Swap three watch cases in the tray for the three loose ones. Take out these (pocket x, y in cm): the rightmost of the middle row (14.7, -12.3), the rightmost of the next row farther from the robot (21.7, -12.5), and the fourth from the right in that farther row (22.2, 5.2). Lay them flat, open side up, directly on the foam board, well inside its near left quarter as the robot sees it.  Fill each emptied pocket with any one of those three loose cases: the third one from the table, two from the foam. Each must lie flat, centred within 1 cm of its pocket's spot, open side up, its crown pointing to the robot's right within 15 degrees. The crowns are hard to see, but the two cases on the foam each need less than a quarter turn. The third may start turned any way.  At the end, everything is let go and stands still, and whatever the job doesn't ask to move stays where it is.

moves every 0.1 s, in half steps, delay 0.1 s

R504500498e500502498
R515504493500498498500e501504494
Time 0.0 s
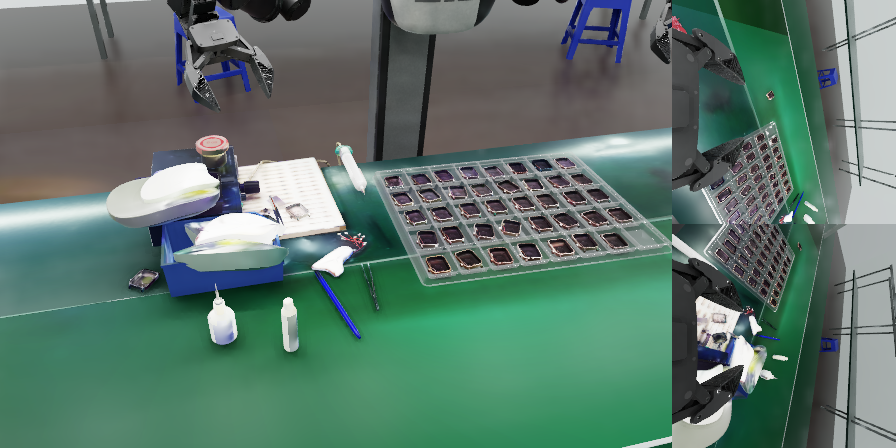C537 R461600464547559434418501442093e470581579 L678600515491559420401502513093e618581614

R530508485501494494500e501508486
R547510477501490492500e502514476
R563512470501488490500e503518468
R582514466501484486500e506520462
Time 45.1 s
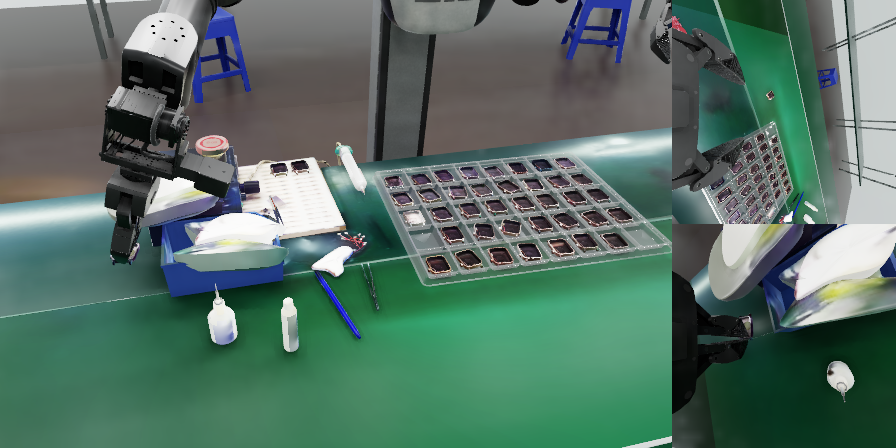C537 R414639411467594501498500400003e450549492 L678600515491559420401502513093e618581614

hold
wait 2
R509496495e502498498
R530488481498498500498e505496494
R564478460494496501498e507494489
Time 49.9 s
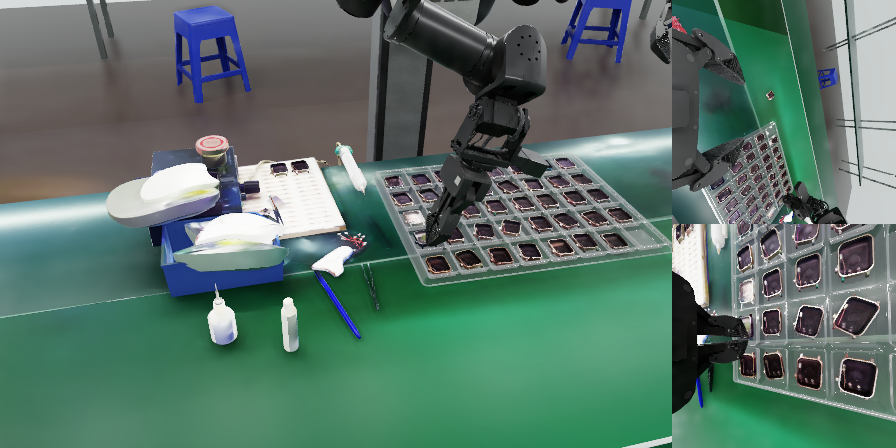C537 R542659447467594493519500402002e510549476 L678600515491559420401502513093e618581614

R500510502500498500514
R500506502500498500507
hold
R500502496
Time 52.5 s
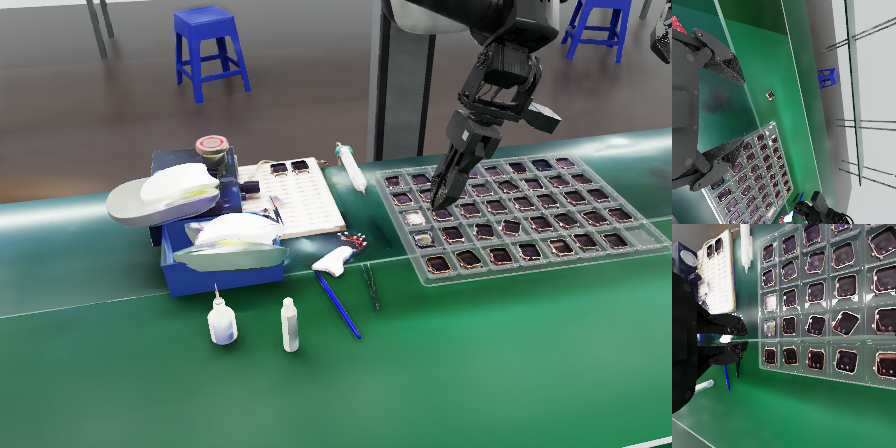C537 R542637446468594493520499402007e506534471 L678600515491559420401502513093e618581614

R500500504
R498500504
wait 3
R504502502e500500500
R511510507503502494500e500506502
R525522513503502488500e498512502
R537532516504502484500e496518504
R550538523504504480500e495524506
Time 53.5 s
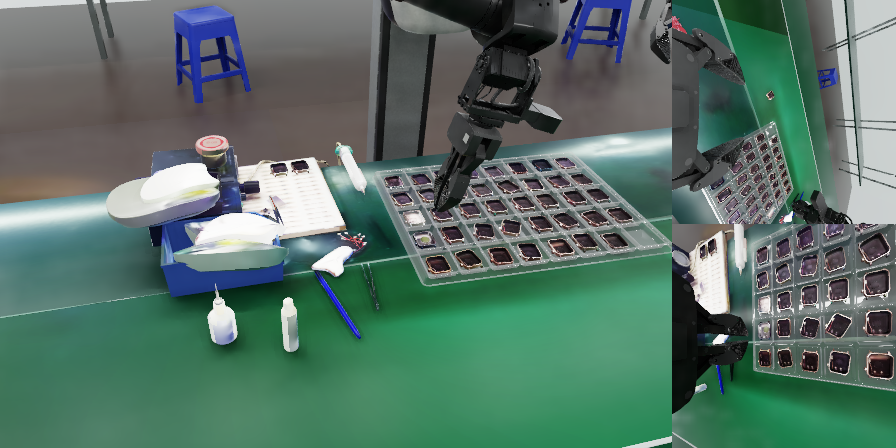C537 R545640448472596495519500402007e506535471 L678600515491559420401502513093e618581614

R559540528503508474500e491530507
R567540529503512470500e487532507
R573536530503516468500e487534509
R578532526501520468500e489536511
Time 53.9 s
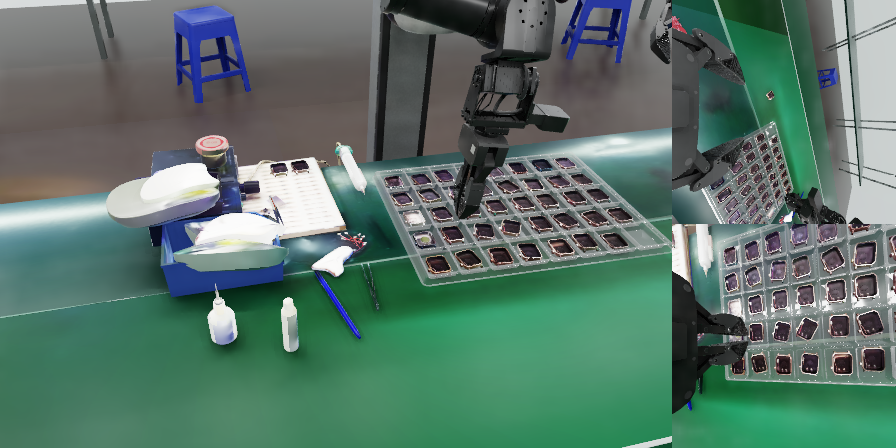C537 R558648454491600497513498401007e504540472 L678600515491559420401502513093e618581614

R576524522501524470500e489536511
R571518517501528472500e489534513
R565510509501532474500e487534513
R554506501500534476500e487532513
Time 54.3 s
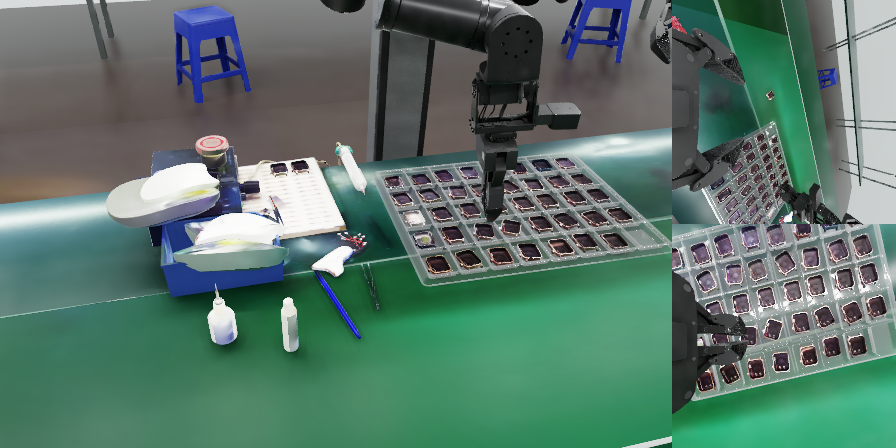C537 R573652458511599497495497400007e502547474 L678600515491559420401502513093e618581614

R543504496500534480500e485528511
R529502493499530486500e489524511
R521500492501526490500e493520509
R515500493501520492500e495516508
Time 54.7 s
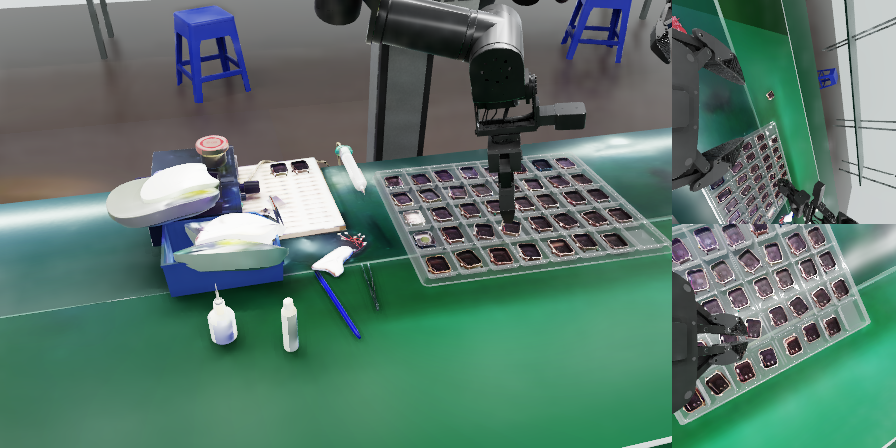C537 R581652457522597493473499404007e499552476 L678600515491559420401502513093e618581614

R507502493500512496500e496510504
Re500504502
hold
hold
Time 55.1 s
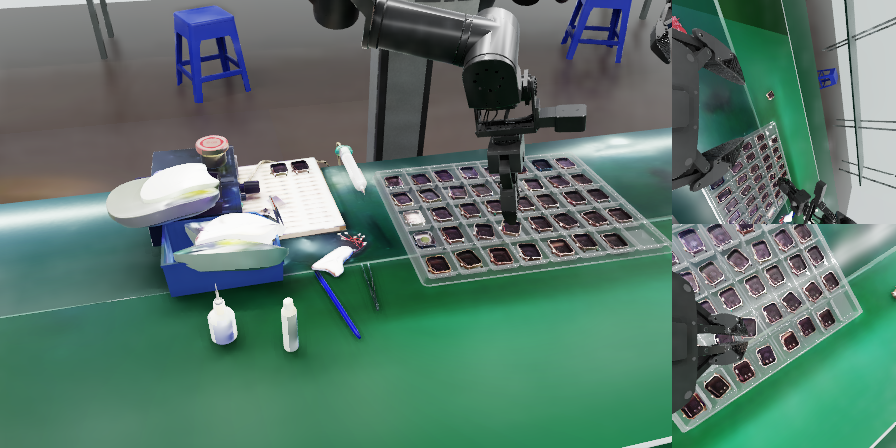C537 R582652456524597492466500406007e499554477 L678600515491559420401502513093e618581614

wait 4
R502512502
R502522502
R499528506
R497520506
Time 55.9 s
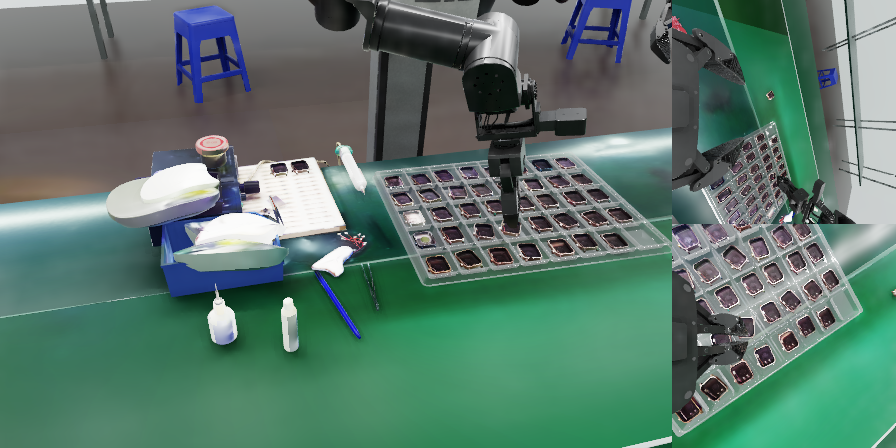C537 R583655456525596491465500406007e499555478 L678600515491559420401502513093e618581614

R498518504
R498518502
R498514502
R498512502
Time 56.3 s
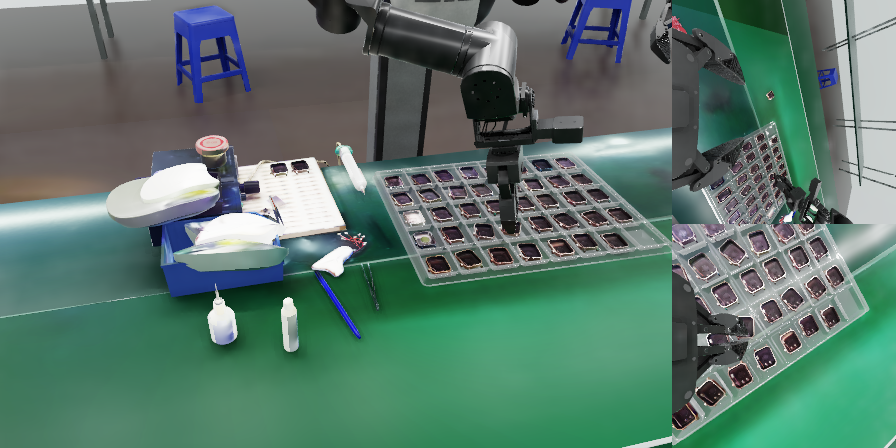C537 R583658456524597491465500406007e500556478 L678600515491559420401502513093e618581614

R500512500
R498510502500500500493
R498504504500500500493
hold
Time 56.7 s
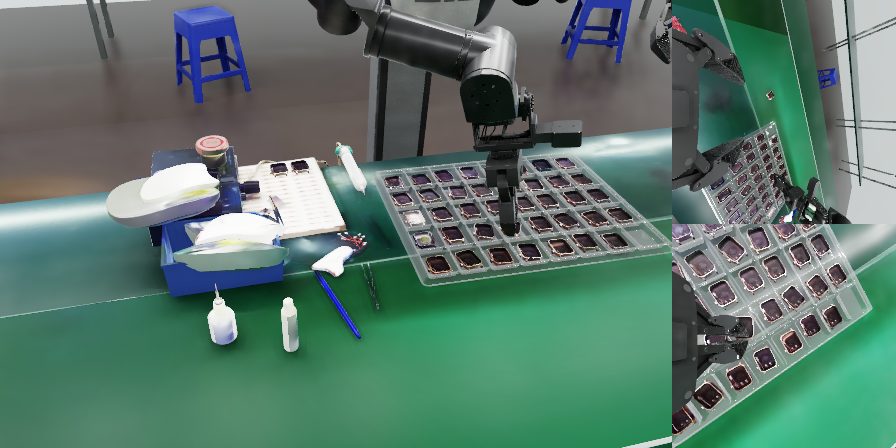C537 R583660456525597491465500406003e500557479 L678600515491559420401502513093e618581614

hold
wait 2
R498490500
R500478500
R502470500
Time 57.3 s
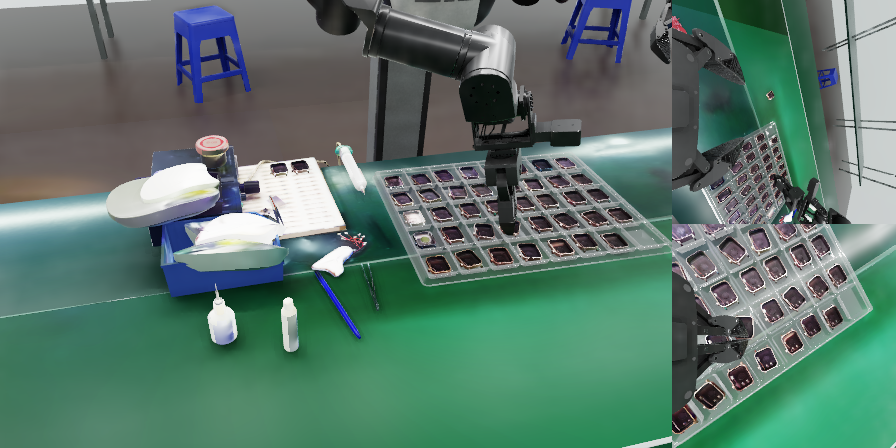C537 R583659457524597491465500406002e500556479 L678600515491559420401502513093e618581614

R504466498
R500466496
R501476494
R503488494
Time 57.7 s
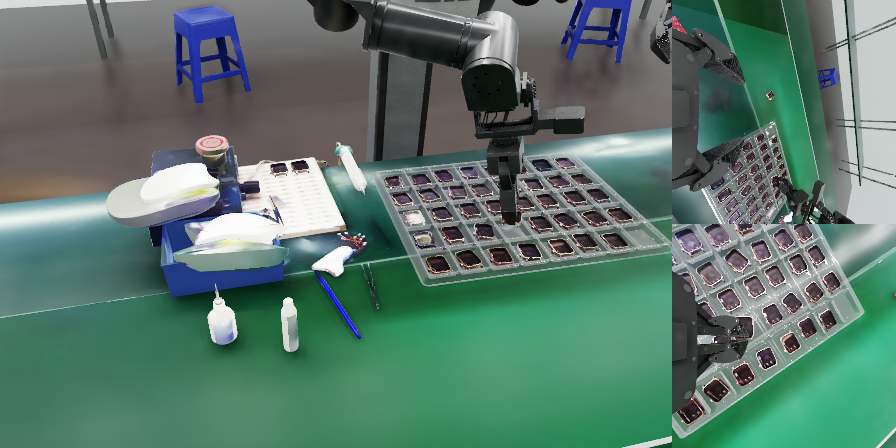C537 R583653457524597492465501406002e499555478 L678600515491559420401502513093e618581614

R500496496
R500498496
hold
hold
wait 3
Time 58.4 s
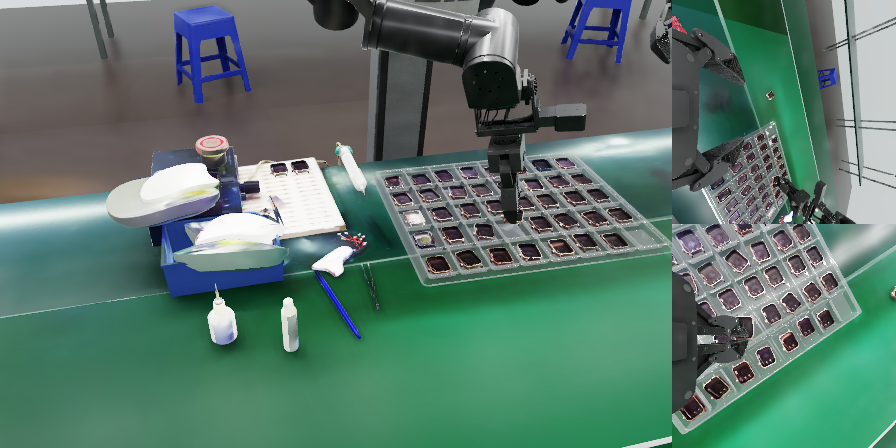C537 R583652456525597491465500406002e498554477 L678600515491559420401502513093e618581614

hold
R492500499e494498499
R472500497498496502498e474496497
R442498496498492502498e444492496
R413498501498488502498e416486500
R391494507498488502498e395480503
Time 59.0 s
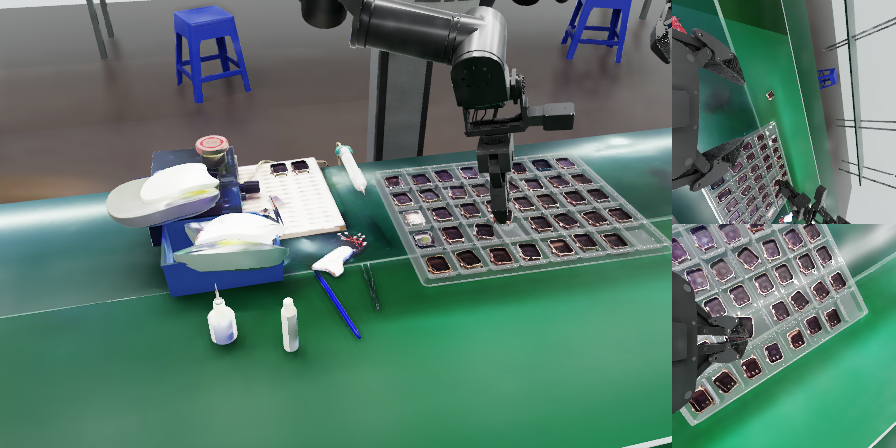C537 R575652456524597491469499405002e491553477 L678600515491559420401502513093e618581614

R379490522498486500498e382474512
R378484536500484500498e379470524
R378482552502484502498e382466532
R389476561504484500498e391464539
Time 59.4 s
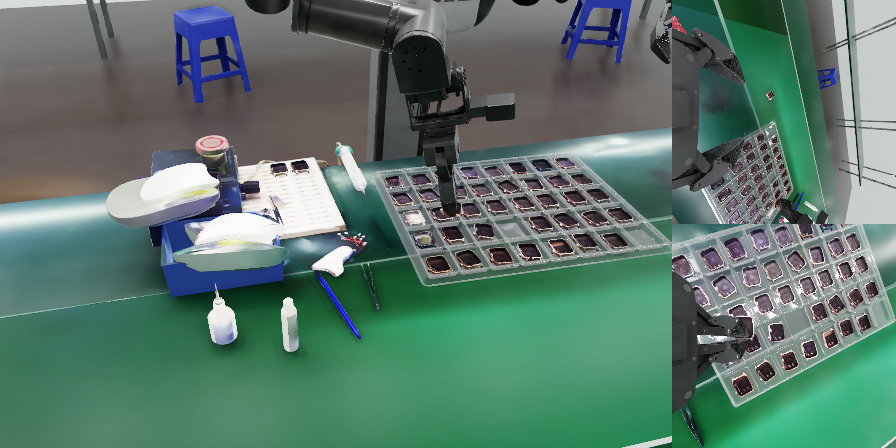C537 R551650460524597493479498402002e469548480 L678600515491559420401502513093e618581614

R403474565504486500498e403464544
R421474562504490500498e419468542
R444480555504492498498e440474536
R466486535e463484524
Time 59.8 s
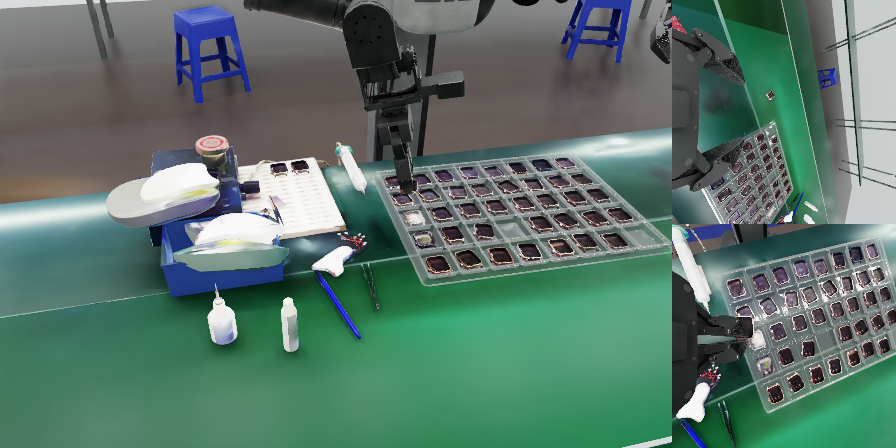C537 R533645472525597498487501401002e451541488 L678600515491559420401502513093e618581614

R488494515e485494511
R500498504
hold
hold
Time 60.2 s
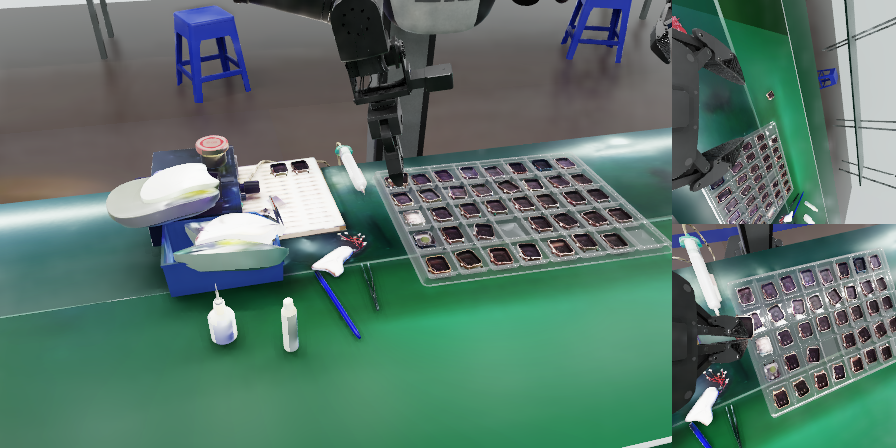C537 R530644475525597499489502401002e447540491 L678600515491559420401502513093e618581614

hold
R496502498e496498504
R487506489498500498498e487496511
R472510481496502496498e472490523
R452516477494502495498e458484536
R436520479492500495498e451480547
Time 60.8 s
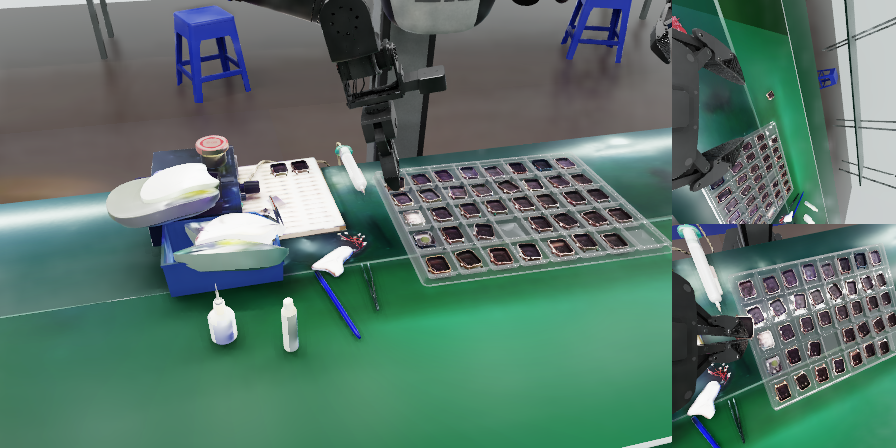C537 R527645471528596496488499401002e443538494 L678600515491559420401502513093e618581614

R423520488492496495498e446476559
R411518501494490495498e443472569
R404514518496486498498e444468575
R396514538500482502498e450466577
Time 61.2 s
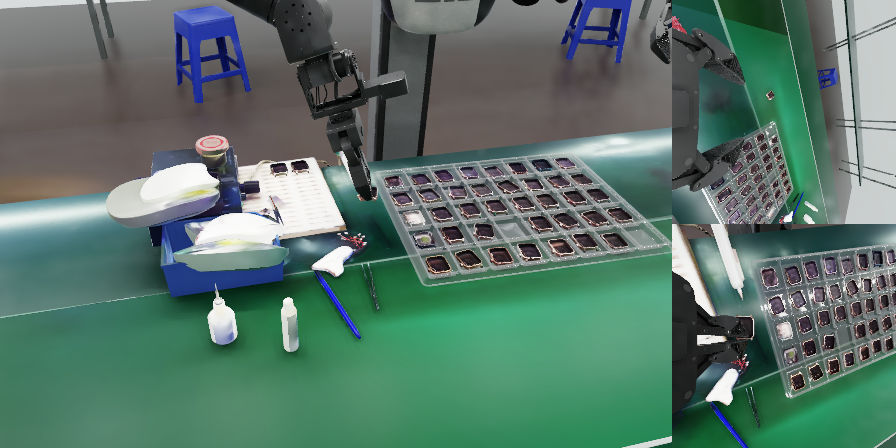C537 R513647468532594491494493400002e433533505 L678600515491559420401502513093e618581614

R396512558502478504498e456464580
R396510574505476507498e462464581
R401508586507476509498e470464575
R411506585509478509498e477468568
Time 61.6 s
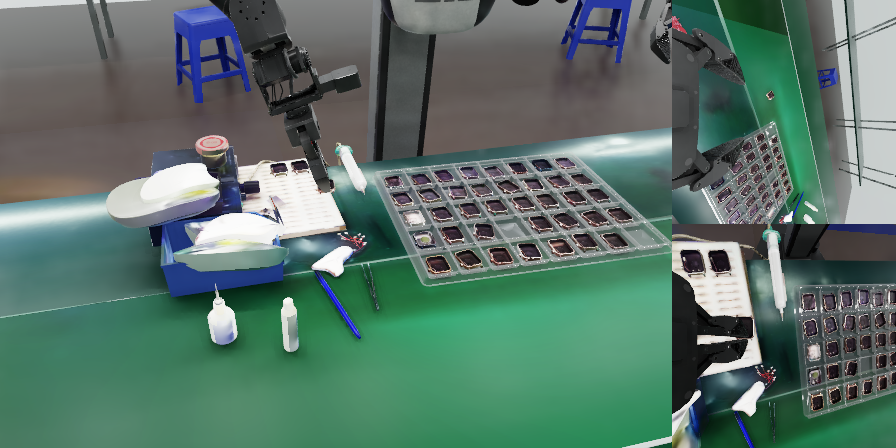C537 R493649479531595497511493401002e425526521 L678600515491559420401502513093e618581614

R425504581509480509498e484474559
R446500561507484507498e490480543
R468500539506492505498e495488526
R488502519e499496510
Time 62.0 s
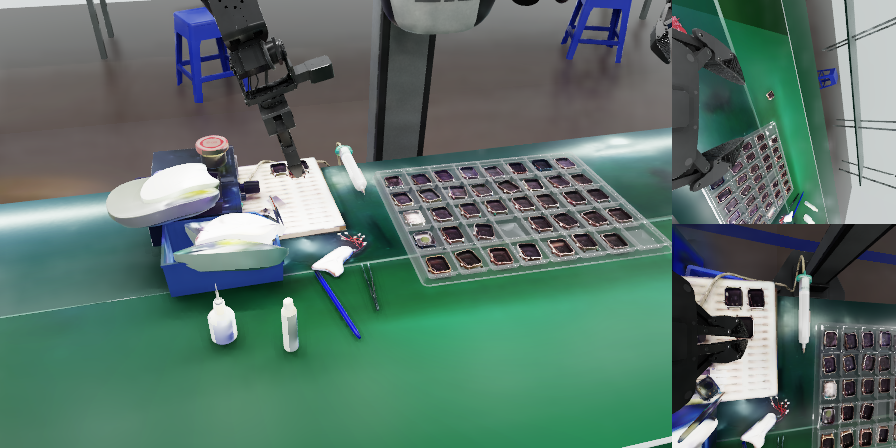C537 R479649493525597506524499403002e422521531 L678600515491559420401502513093e618581614

R499500506
hold
hold
hold
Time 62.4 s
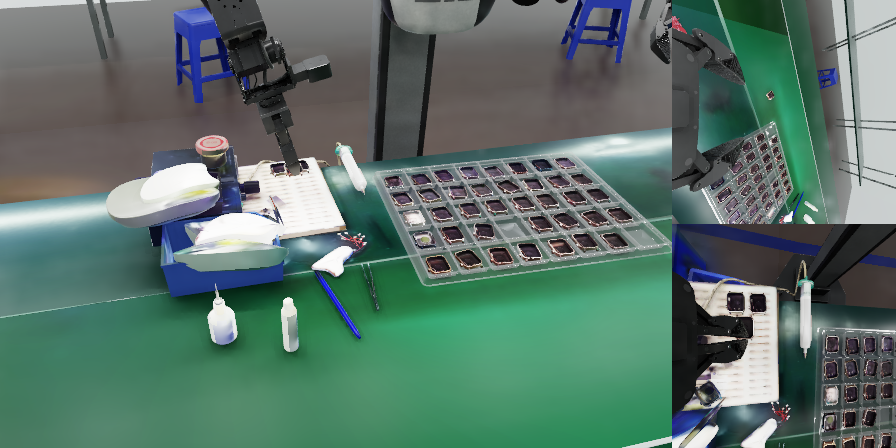C537 R478649494525597507525500403002e421521532 L678600515491559420401502513093e618581614

hold
R498512502
R498524500
R498528500
R500518504
R500516504
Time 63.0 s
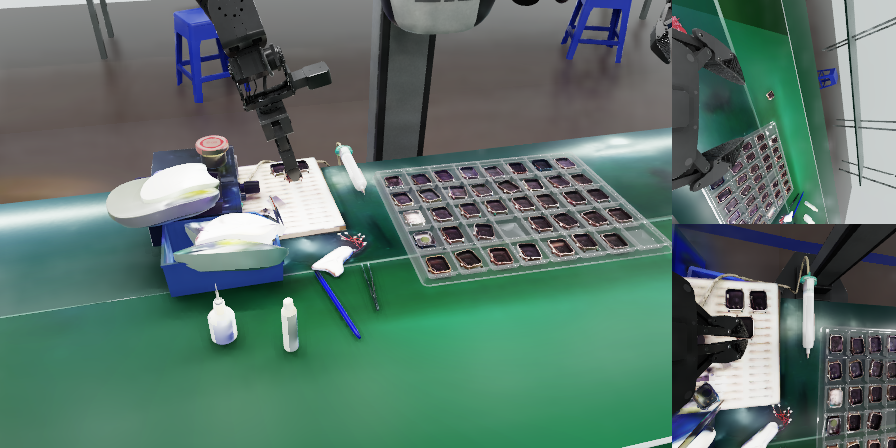C537 R478653494524597506525500403002e422522530 L678600515491559420401502513093e618581614

R502518502
R500514504
R500512504
R500512502
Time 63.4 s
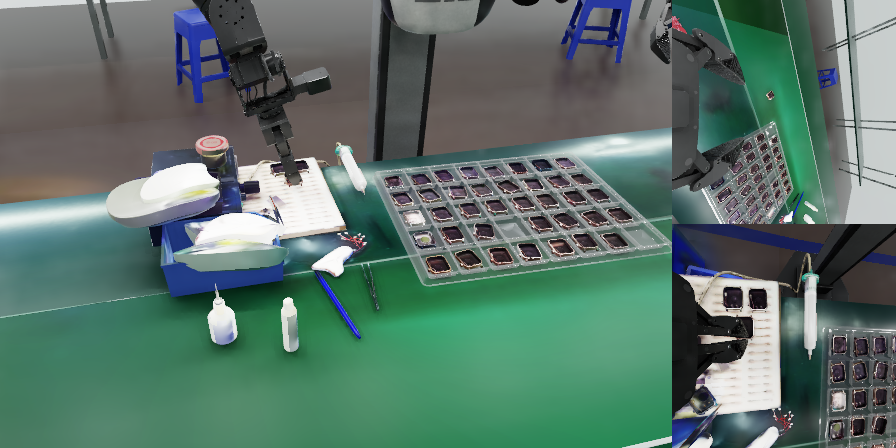C537 R478656494524597506525500403002e422524528 L678600515491559420401502513093e618581614

R502508502500500498514
R502504502500500498510
R500502502500500500508
hold
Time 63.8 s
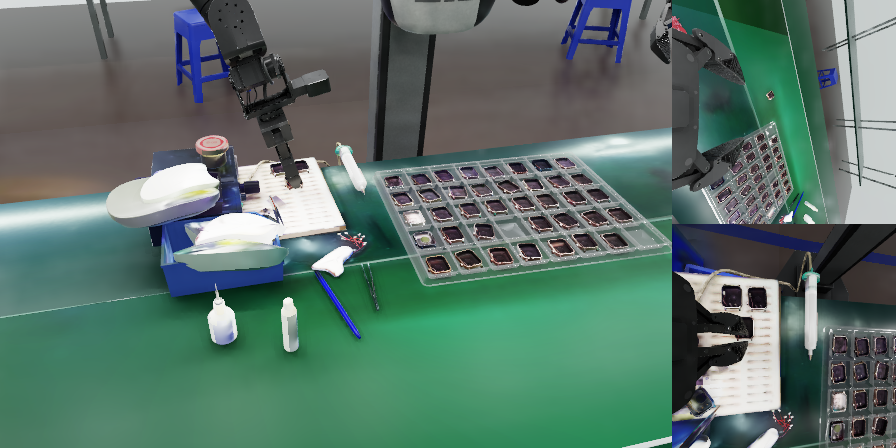C537 R478657494525597506525500403010e423524527 L678600515491559420401502513093e618581614

hold
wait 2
R500490502
R500478502
R498470498
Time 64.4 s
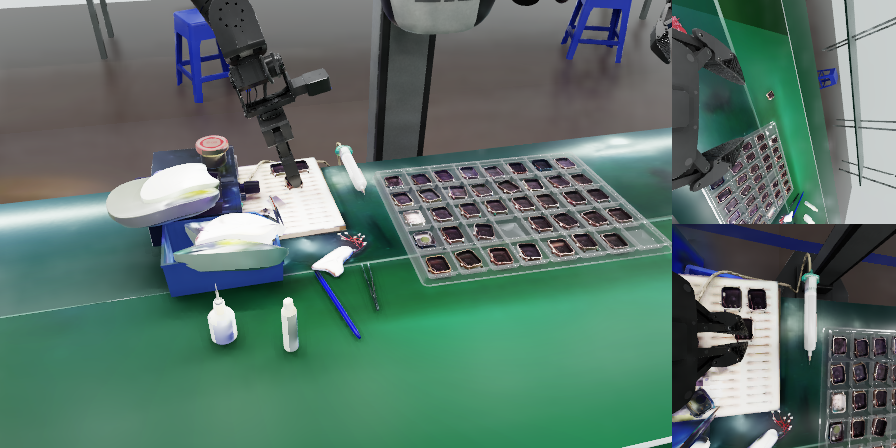C537 R478656495525597507525500403011e422524528 L678600515491559420401502513093e618581614

R501468492
R501468494
R501478494
R501490494
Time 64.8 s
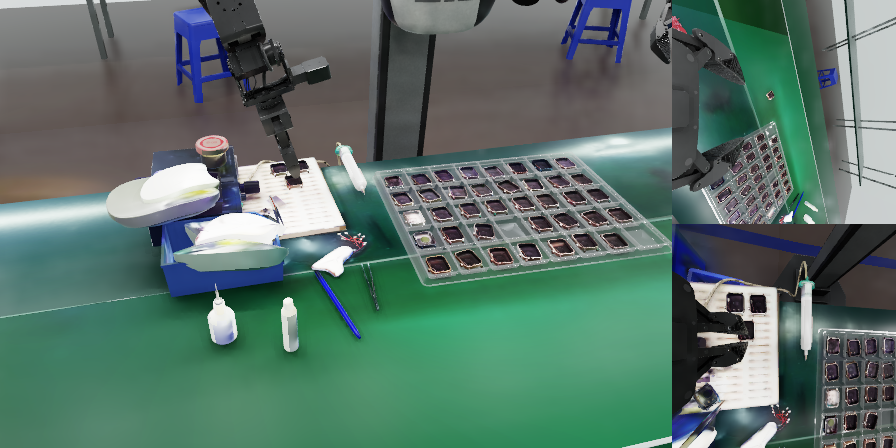C537 R478650495525597507525500403011e421521532 L678600515491559420401502513093e618581614

R500496496
R498498496
R498498496
R498498496
hold
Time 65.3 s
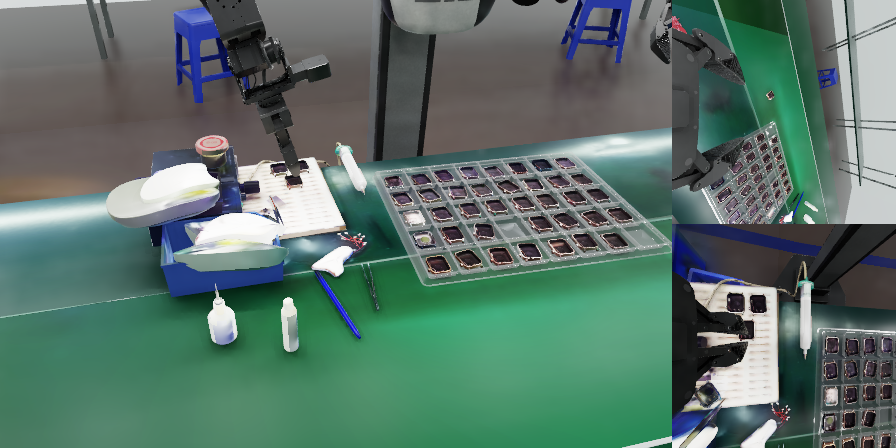C537 R478649495525597507525500403011e421521532 L678600515491559420401502513093e618581614

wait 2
R500500496500502500500e500500498
R503500486500510498500e500502496
R505502472498520496500e501506494
R505504454496528496500e501508492
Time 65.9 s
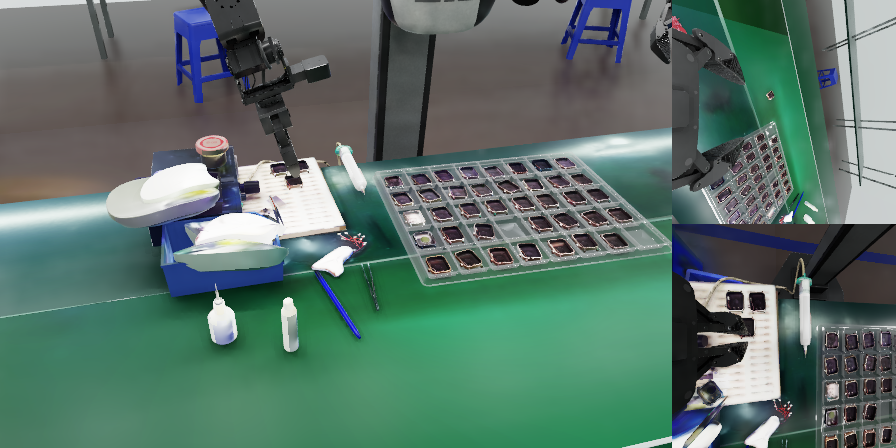C537 R479649492526596505520500402011e421521532 L678600515491559420401502513093e618581614

R501504446496534496500e503510488
R500502438494540495500e503508486
R493502435496544498500e504508484
R487502434498548500500e504510480
